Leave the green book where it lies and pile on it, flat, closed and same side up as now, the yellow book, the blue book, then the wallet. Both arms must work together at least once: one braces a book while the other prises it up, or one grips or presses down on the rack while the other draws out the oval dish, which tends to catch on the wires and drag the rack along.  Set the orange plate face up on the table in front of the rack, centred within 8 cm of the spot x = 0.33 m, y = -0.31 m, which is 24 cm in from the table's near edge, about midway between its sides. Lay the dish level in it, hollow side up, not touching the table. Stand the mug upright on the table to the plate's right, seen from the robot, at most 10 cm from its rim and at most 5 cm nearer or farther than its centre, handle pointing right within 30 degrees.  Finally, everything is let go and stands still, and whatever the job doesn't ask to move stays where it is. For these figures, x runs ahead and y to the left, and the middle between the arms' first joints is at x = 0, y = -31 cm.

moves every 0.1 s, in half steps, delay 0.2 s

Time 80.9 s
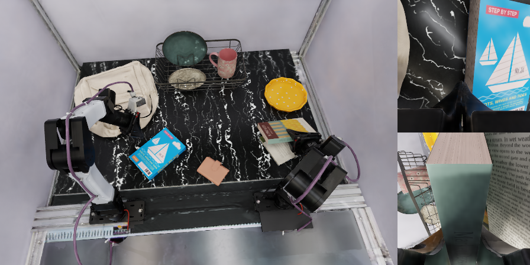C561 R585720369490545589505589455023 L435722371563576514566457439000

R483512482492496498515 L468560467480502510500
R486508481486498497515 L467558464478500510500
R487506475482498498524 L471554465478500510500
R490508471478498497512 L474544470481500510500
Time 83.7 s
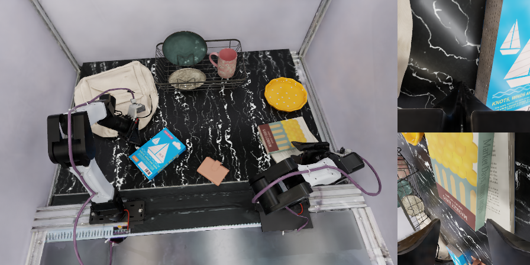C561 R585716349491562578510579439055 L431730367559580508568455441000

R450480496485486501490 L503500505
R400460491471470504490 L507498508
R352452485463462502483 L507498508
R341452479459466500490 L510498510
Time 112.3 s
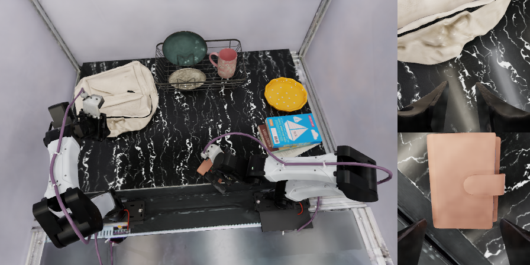C561 R514728328458583536561496579088 L405697365520570568596501471033

R487500501496498507462
R488496499496500507462
R492498498497500505472
R492498498497500505472
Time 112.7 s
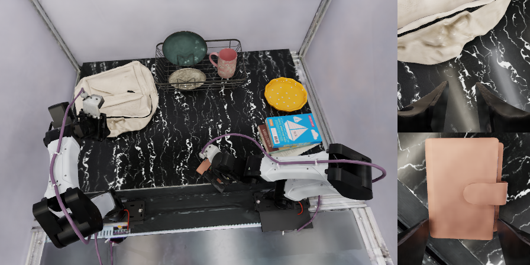C561 R512730329457583536560496580079 L405697365520570568596501471033

R494500499497500504472
hold
hold
hold
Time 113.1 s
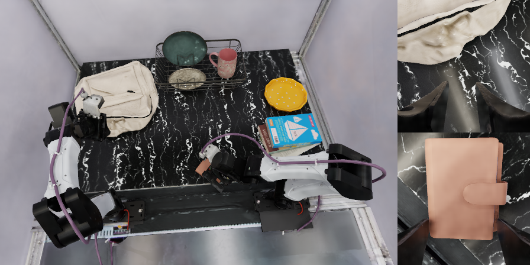C561 R511730329455582535560498580079 L405697365520570568596501471033

hold
R502482500
R502466500
R502438500
R500412502
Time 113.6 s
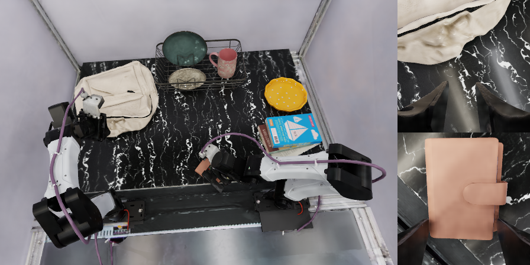C561 R511730329455582535560499580079 L405697365520570568596501471033

R495422503
R500448500
R511482496497500493490
R513494495497500493490
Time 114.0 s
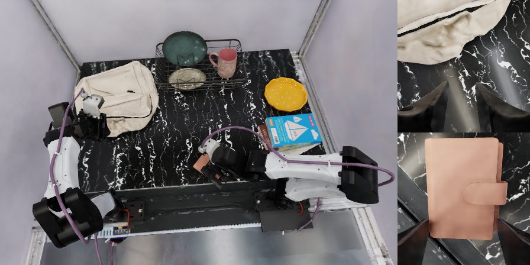C561 R509720330452580536560500580079 L405697365520570568596501471033

R507490497
R502486500
R500486500
R496484501
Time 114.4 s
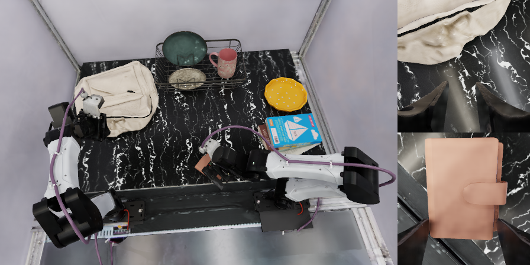C561 R511720329455582535560499580079 L405697365520570568596501471033

R494488501
R496494501
hold
hold
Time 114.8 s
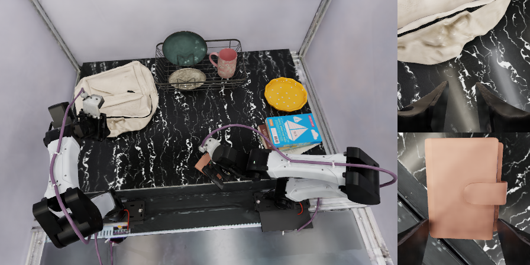C561 R511718329455582535560499580079 L405697365520570568596501471033

hold
R546484522500512500490
R595466544500524498490
R638458564500534498490
R658466564499534494490
R665488553492528488490
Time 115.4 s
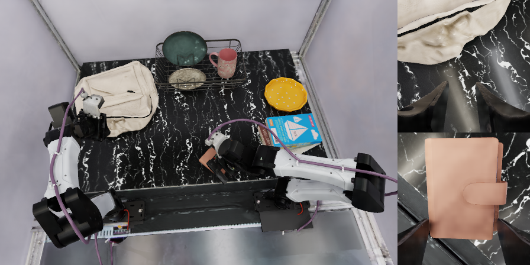C561 R520712337456579543571501571079 L405697365520570568596501471033

R662498544489524485490
R653500542488518487490
R642496544491514492490
R633494548495510497490
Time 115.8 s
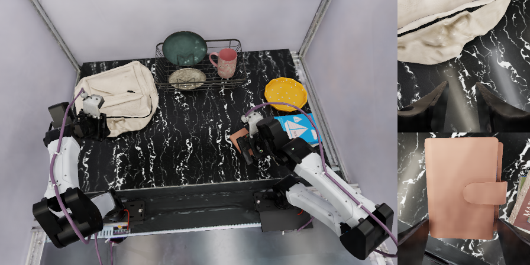C561 R545708348471580553587499549079 L405697365520570568596501471033

R629498556496508499490
R626506561498508502490
R626510569504510503490
R599516566508506502490
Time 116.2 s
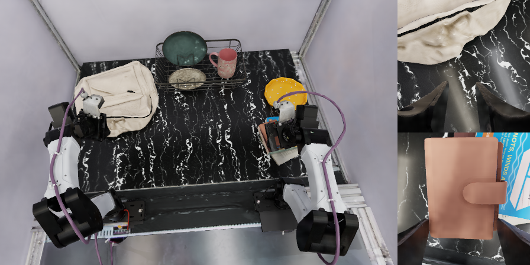C561 R571707355486583554596498529079 L405697365520570568596501471033

R573520560512502501490
R533520546515494499490
R511526535515490499490
R501520525512492501490
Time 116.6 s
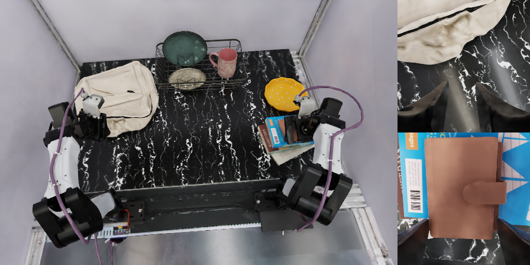C561 R588712361490585551598500519079 L405697365520570568596501471033

R495522513507492504490
R491522504503494505490
R490522500501494506490
R488522498501494506514
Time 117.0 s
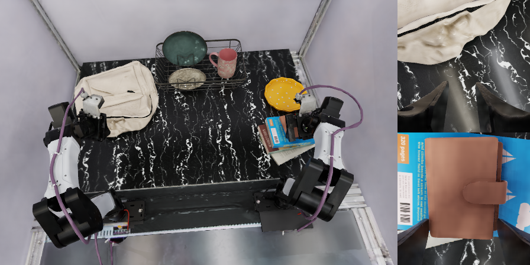C561 R590712365492583555598496520079 L405697365520570568596501471033

R486522497499494506510
R488520498499496506509
R492512498
R495506497
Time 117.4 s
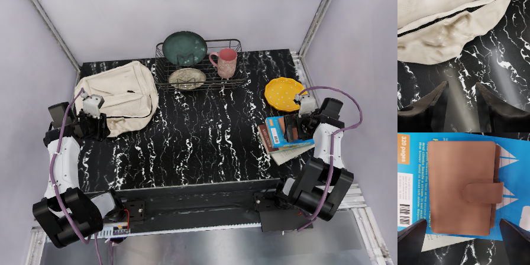C561 R590714366490582556598497522087 L405697365520570568596501471033

R496504497
R497502495
R497500495
R497498495
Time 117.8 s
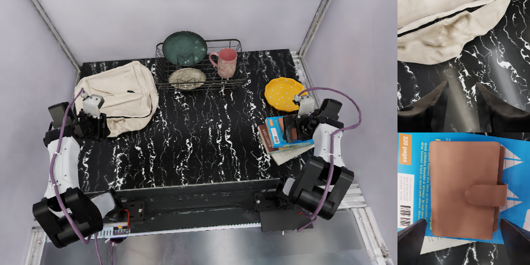C561 R589714366488582556597498523088 L405697365520570568596501471033

R501478488
R502458482
R500436482498500500500
R499416487501498496500
R482408537508492483480
R463412578510488471480
R446440621512486464472
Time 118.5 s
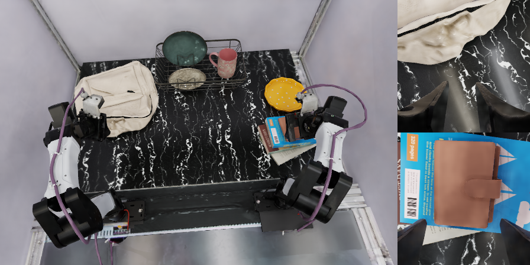C561 R589707365489582557597498523085 L405697365520570568596501471033

R451462645516496461485
R468484661524508462478
R476486673534512462487
R476488681546512467480
